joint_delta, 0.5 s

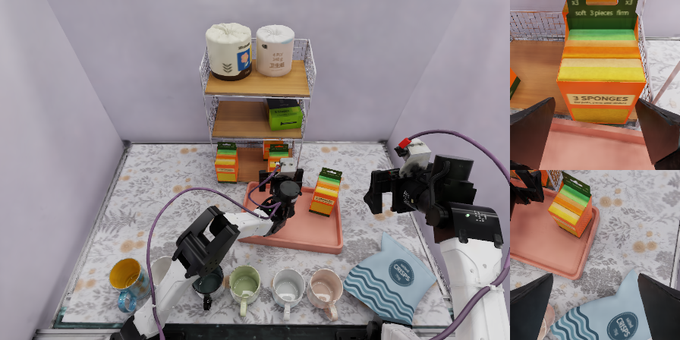R joints -10 63 77 -51 -18 -12, 293 -313 294, 79 17 -58, 20 -98 -1, 90. L joints -48 141 97 38 -50 -5, 514 -68 98, 100 6 -7, 6 -100 -1, 90. Camera -97 12 862, 64 0 -77, 0 -100 0

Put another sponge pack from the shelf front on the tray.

L513521554472526514499
